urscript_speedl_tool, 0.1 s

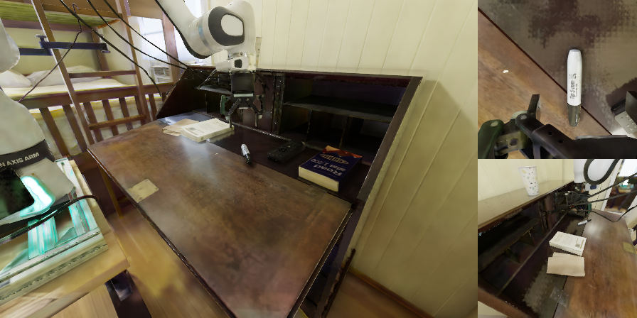R 16 218 629, 3 98 -21, 99 0 11, 82. Camera 305, 0 48 88, 100 1 0

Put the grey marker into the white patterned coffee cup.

speedl(in_tool([0.017, 0.010, 0.105, -0.02, -0.32, -0.03]), a=5)
rq_move(87)
